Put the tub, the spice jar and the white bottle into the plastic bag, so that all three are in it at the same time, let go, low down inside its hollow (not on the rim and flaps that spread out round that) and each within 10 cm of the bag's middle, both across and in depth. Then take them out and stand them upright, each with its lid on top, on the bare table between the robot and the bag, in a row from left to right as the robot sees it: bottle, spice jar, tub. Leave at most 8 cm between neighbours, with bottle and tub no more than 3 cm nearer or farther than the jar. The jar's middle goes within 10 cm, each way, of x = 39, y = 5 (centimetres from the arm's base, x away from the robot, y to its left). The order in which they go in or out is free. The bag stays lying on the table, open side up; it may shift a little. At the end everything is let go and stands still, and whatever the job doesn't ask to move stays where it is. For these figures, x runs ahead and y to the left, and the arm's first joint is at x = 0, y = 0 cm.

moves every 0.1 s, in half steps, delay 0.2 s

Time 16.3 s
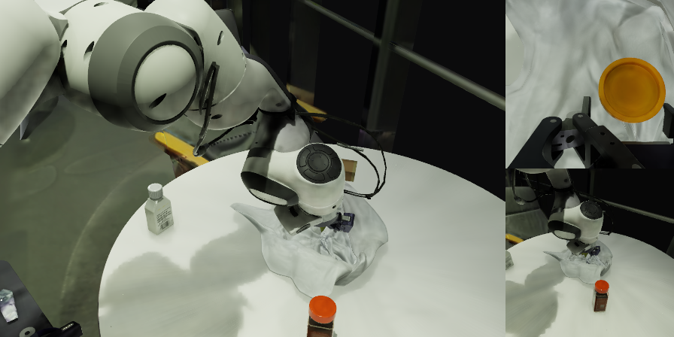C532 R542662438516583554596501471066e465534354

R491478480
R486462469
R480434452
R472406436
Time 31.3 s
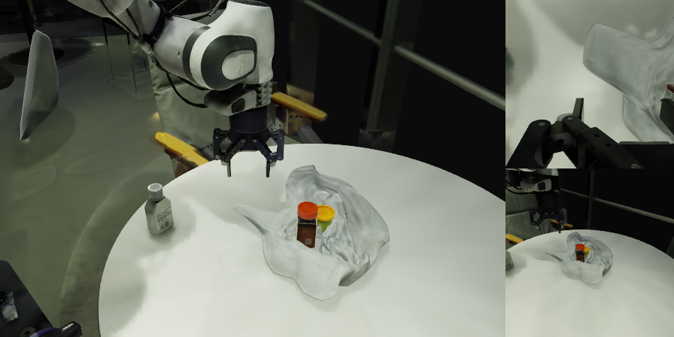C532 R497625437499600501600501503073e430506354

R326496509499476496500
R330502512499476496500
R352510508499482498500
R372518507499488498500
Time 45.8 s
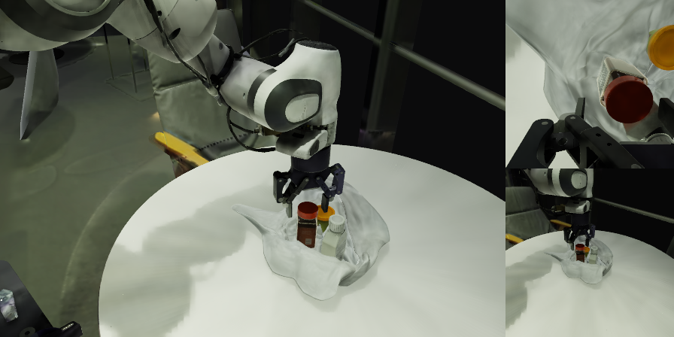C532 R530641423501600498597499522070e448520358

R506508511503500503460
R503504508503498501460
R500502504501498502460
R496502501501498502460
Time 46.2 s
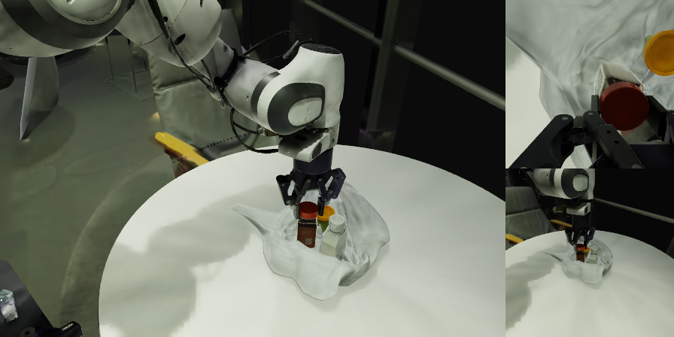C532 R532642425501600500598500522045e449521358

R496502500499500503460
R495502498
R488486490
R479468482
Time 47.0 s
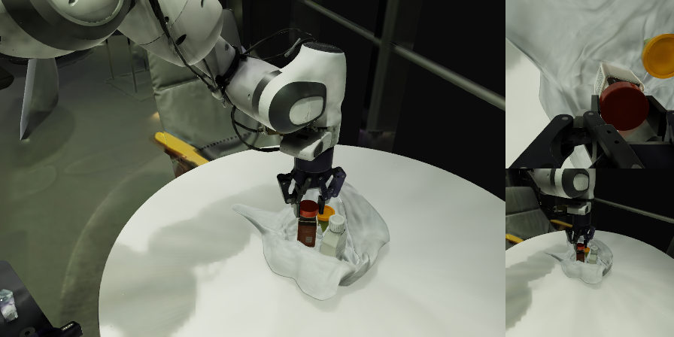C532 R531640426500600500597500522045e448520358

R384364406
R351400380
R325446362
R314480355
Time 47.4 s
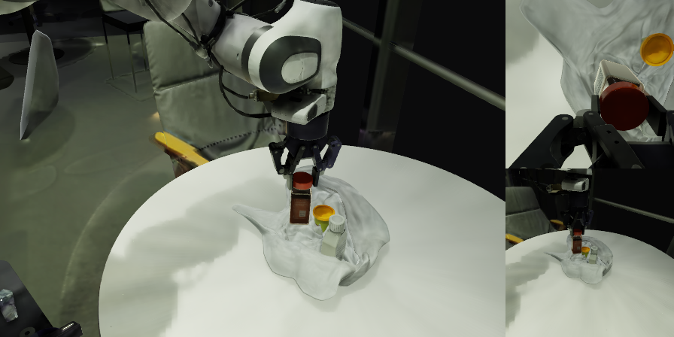C532 R525621423499600501597501523045e442508351

R314508355
R316522359
R322536365
R327544372
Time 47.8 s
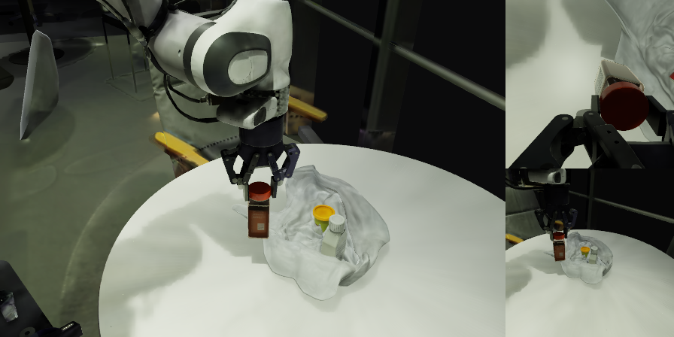C532 R502619407499600499597501522045e431493336

R348548388
R367550404
R400542432506498498490
R428536454506498498490
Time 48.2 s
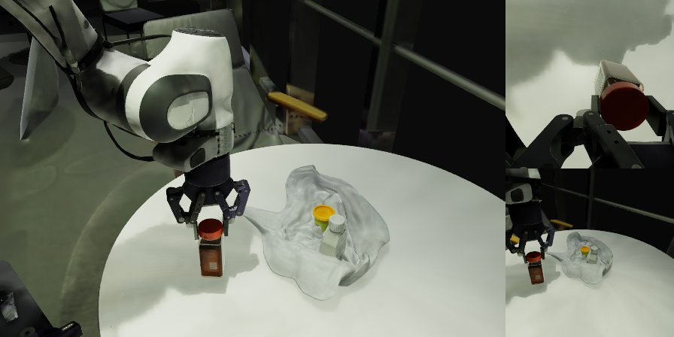C532 R481629391499600497598501522045e427486324

R452516473
R467502485
R474494493
R476490494
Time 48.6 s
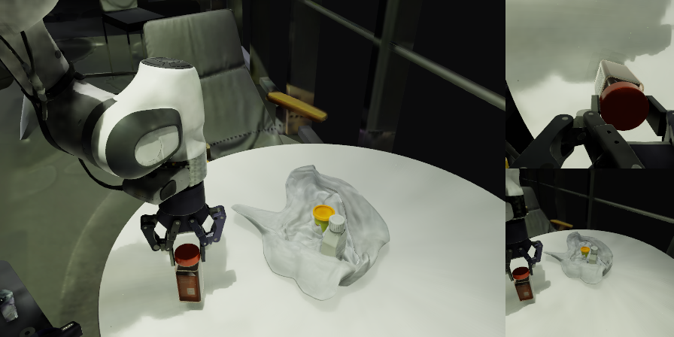C532 R474635385500600498597501522045e426485322

R476490494
R475492494
R476490494
R480490492
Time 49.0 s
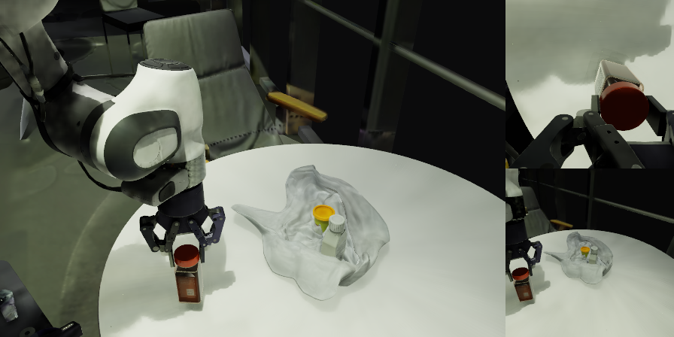C532 R473636385500600499598500522045e426485322

R487488494
R494490496
R499494498
R504500499
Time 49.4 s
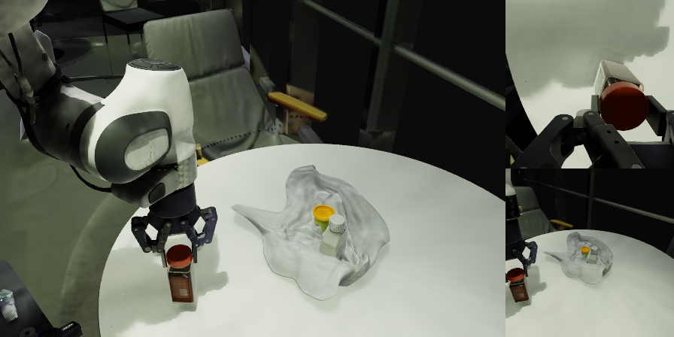C532 R470635384500600500597500522045e426484320

R508504499
R508504499
R508504499
R508504499
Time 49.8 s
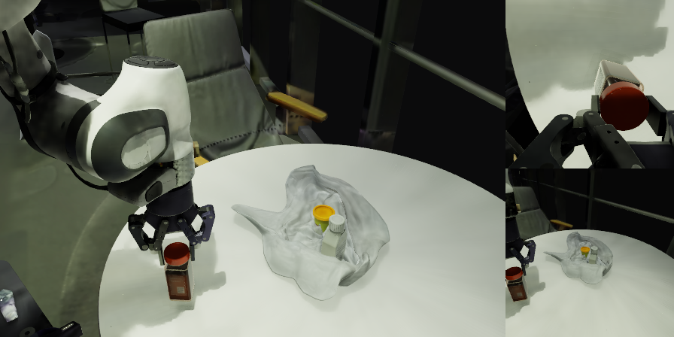C532 R469634384500600501597500522045e426484318

R506504500
R504504500
R504504500
R504504500
R506520498
R507536495
R507548495
R506554500
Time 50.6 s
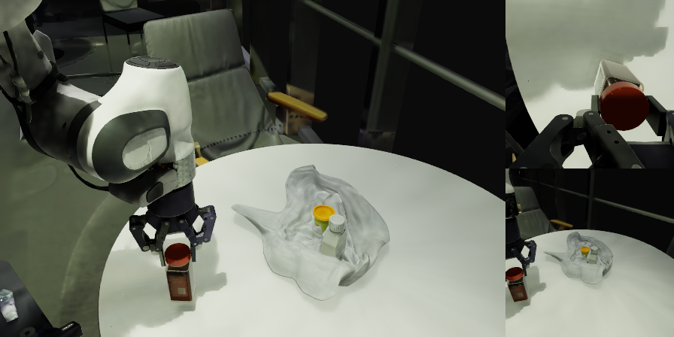C532 R470634383500600500598500522045e426484318

R503548503
R502540506
R501526508
R502516510
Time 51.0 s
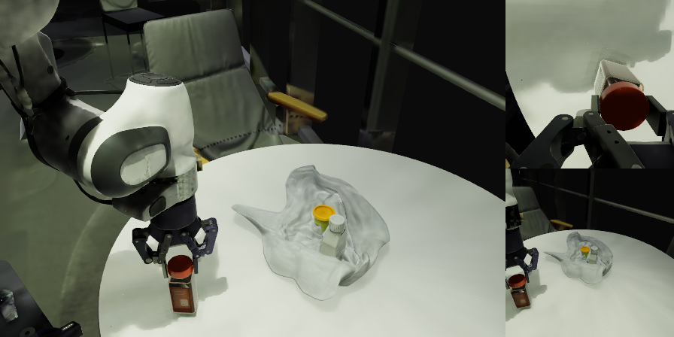C532 R471640382500600499598500522045e426486324

R502508510
R500506511
R500504511
R500506511
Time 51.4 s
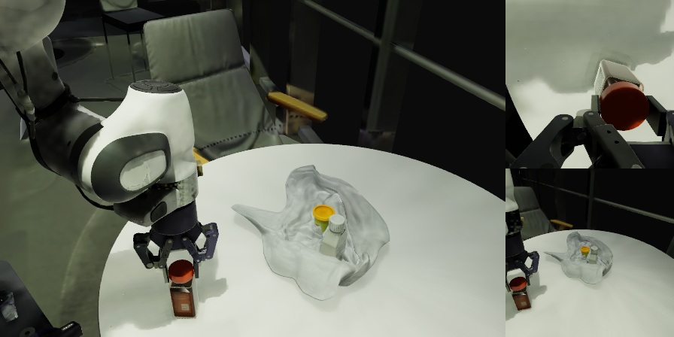C532 R471642382501600498597500522045e426487327

R501506508503500501529
R501506504500500500529
R501504502500500500529
R500502500500502500523
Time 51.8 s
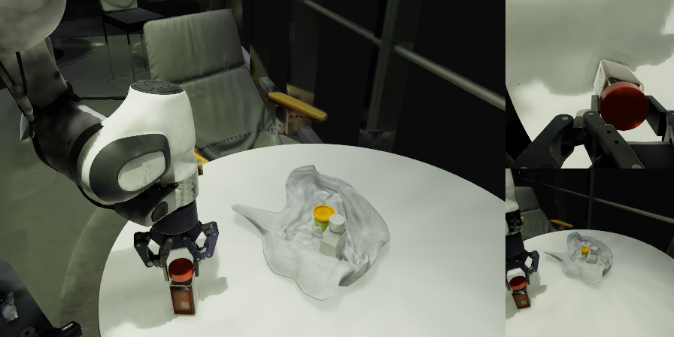C532 R471642383500600500597500523047e426487327

R500502500500500500511
hold
hold
hold
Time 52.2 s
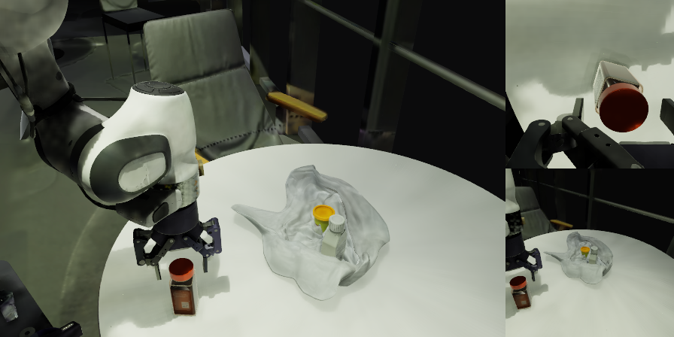C532 R471643383500600500597500523073e426487328

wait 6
R500482500
R503464501
R528434511
R549406518
R585396533
R610396543
R632416547
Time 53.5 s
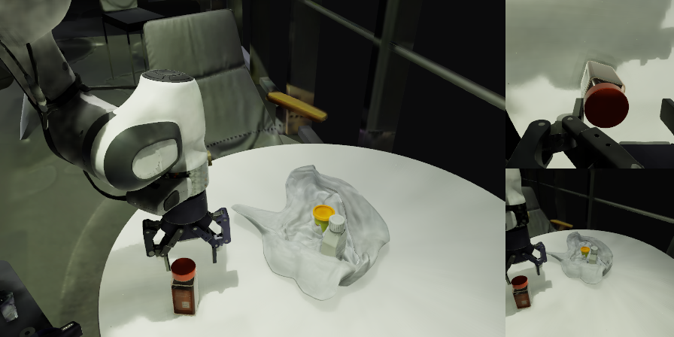C532 R476637386501600500597499524073e427487326

R648436548
R655462551
R662484558494502500500
R664502563492502501500
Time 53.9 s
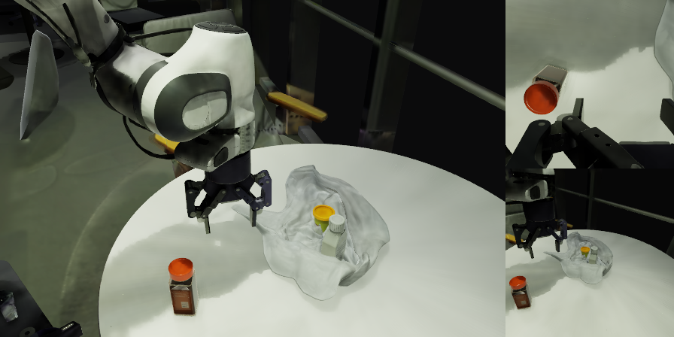C532 R495624394500600503597499523073e430487326

R663512568492500501500
R662520570492500501500
R662524570494500502500
R644528562494500502500
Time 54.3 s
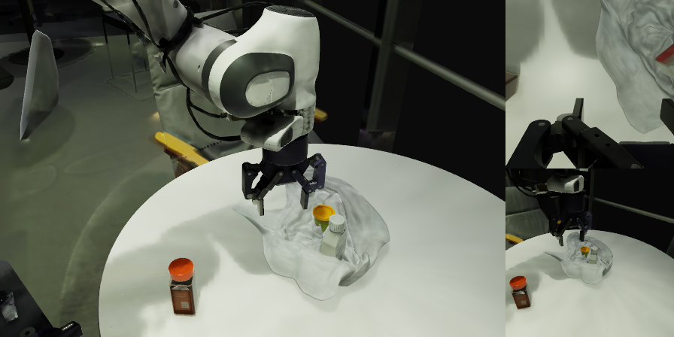C532 R518622402501600502597499522073e437496338

R626532554
R591532539
R562530528
R532516518
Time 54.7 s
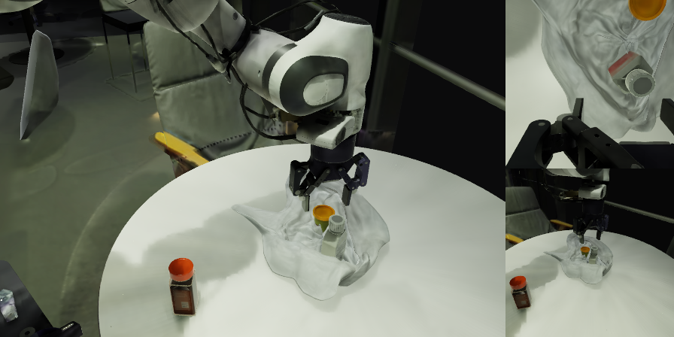C532 R539627411500600501597500523073e448509349

R516500509
R508486504
R504480499
R503478497
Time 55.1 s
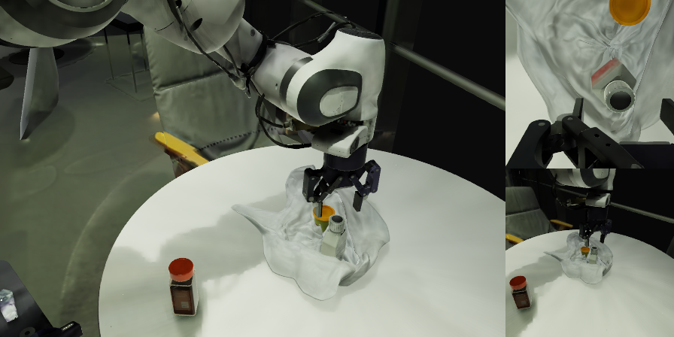C532 R544633414500600500597500523073e453517353

R504482494
R502488493
R502492493
R498496494
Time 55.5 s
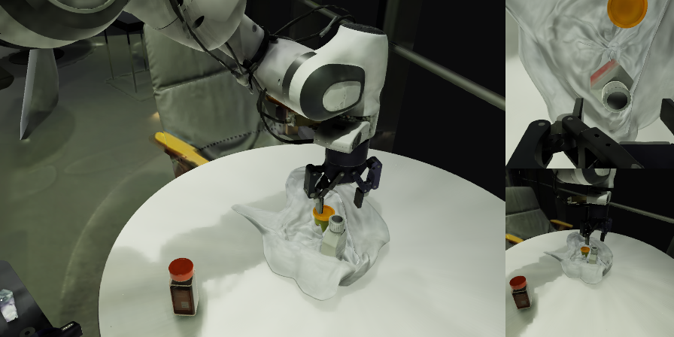C532 R544631414500600500597500523073e453517353

R497496497
R497498497
R497498497
R497498497
R495498498
R495498498
R495498498
R497498497
R497500497
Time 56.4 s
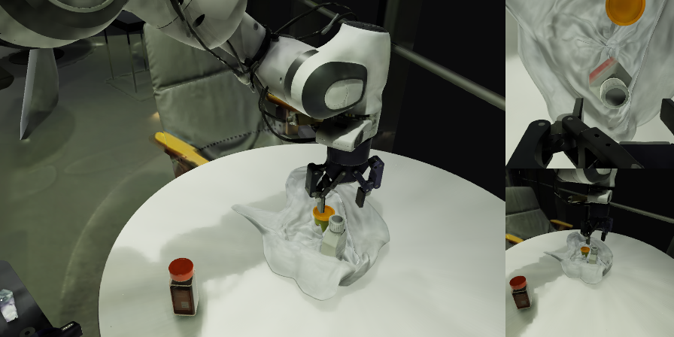C532 R545630414499600500597500523073e453517352

R497500497
hold
hold
hold
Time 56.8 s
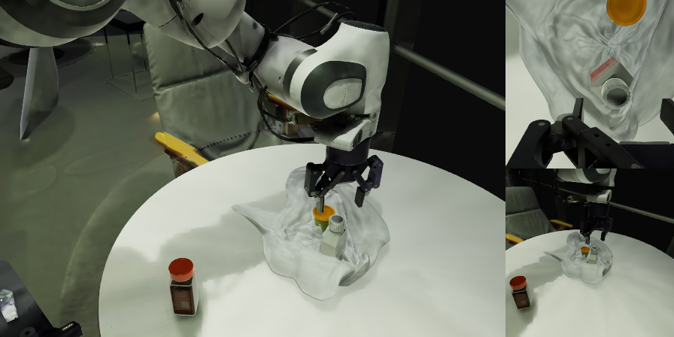C532 R544630414499600500597501522073e453517352

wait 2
R504524499
R504546499
R504562499
R508572504
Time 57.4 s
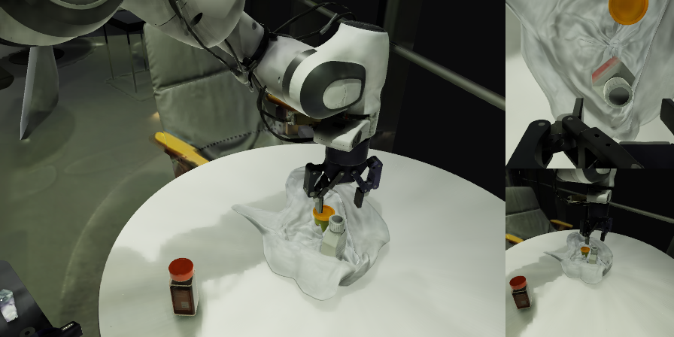C532 R544630413499600500597501522073e453517352

R510566509
R513558512
R514542516
R514528516
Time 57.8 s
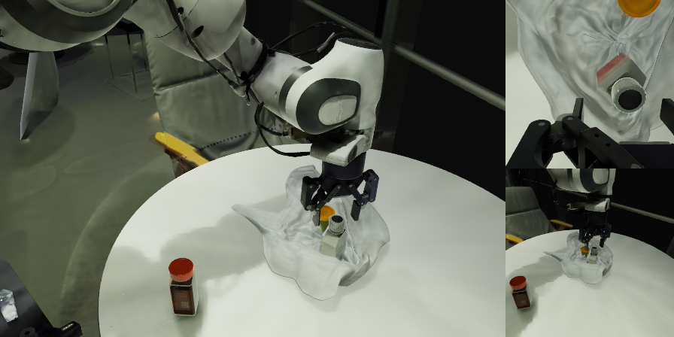C532 R543637411499600498598501522073e453518353

R515520518
R515518518
R513518519
R513518519
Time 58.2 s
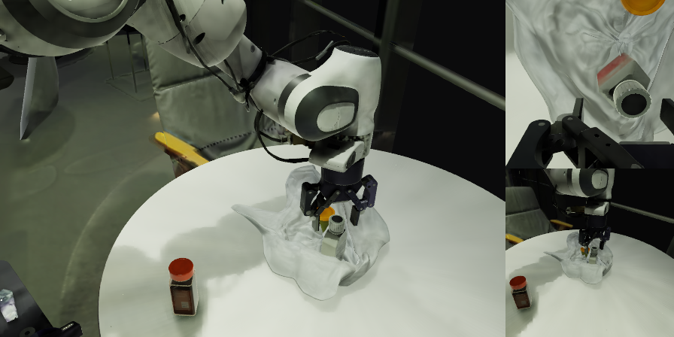C532 R543639411500600497597501522073e454520354

R513516517504500500460
R513514512504500500460
R510508509502500499460
R507504506502498499460
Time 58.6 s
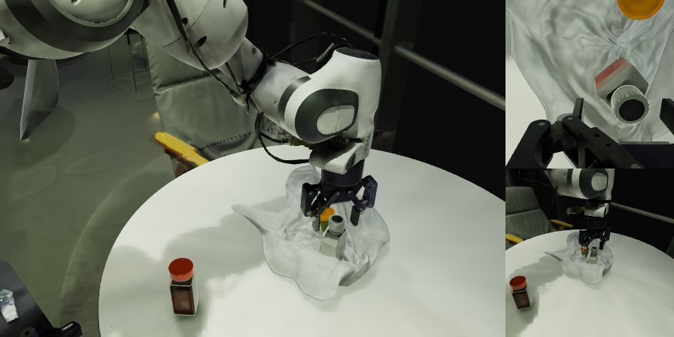C532 R543641412500600499598500522066e454521354

R501500504500498500460
R499496503500498500467
R497496499500498500468
R497496499501498502468
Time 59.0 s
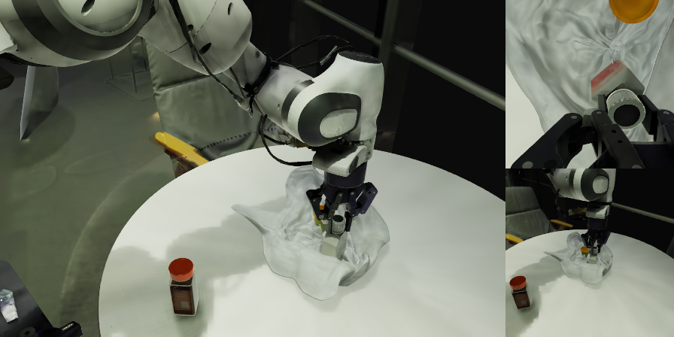C532 R545642413500600500598500522032e455522355

R490482502501500502468
R483466506
R481424507
R479386506
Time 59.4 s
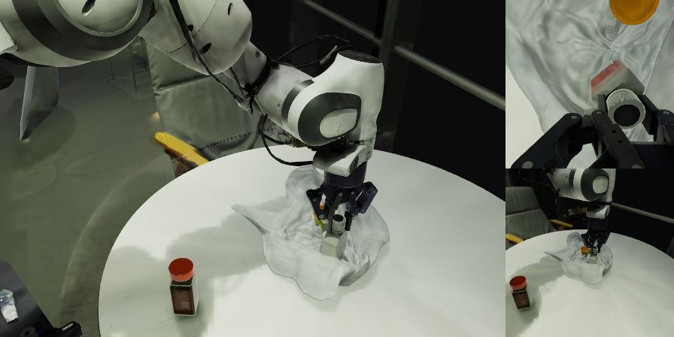C532 R545642414500600500597500523032e455522355

R458358496498500501490
R440344482
R397358463494498500490
R359378447492496501490
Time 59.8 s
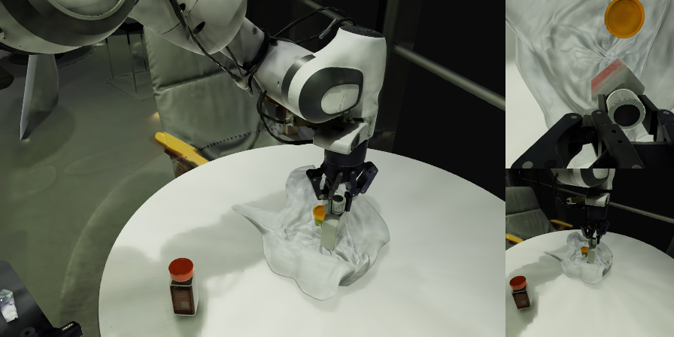C532 R544629418500600503597499524032e452517353

R327406436492494501490
R307424428492494501490
R301440424494494500490
R300452425496494500490
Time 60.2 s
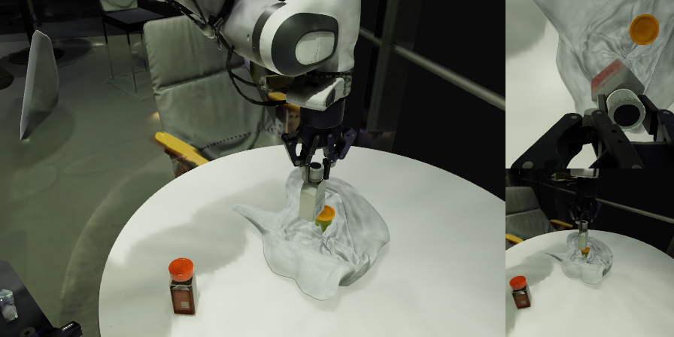C532 R529612417500600502596500528032e442503345

R301466424497494499490
R304476425499494498490
R305492429501494497490
R306502431501492497490
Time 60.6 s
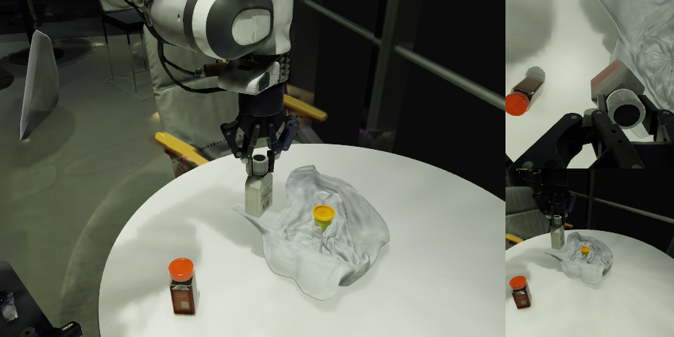C532 R502606411499600499595501531032e431490331

R312524435501492497490
R319542437501490497490
R351576444503492497490
R379602451503492497490
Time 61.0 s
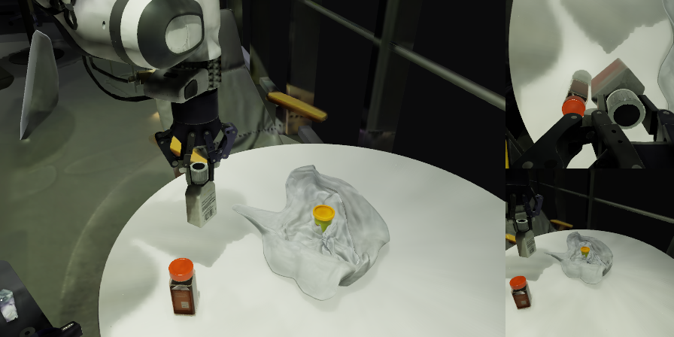C532 R475607405498600499594502535032e425483317

R427614459500496496490
R459618468
R480600482
R488582492
